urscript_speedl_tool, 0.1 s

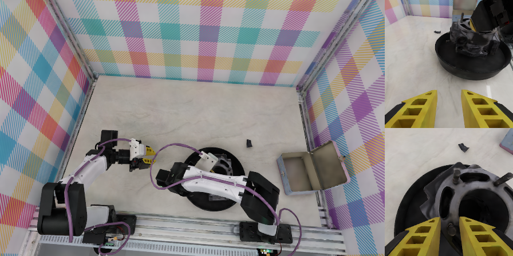R 69 865 291, 47 68 56, 78 -3 -62, 20. L -145 869 341, 93 35 12, 13 -1 -99, 26. Camera 1000, 1 88 48, 100 -1 0

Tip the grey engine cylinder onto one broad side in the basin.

speedl(in_tool([0.000, 0.000, 0.000, 0.00, 0.00, 0.00]), a=5) # right
rq_move(211) # right
speedl(in_tool([0.000, 0.000, 0.000, 0.00, 0.00, 0.00]), a=5) # left
rq_move(182) # left
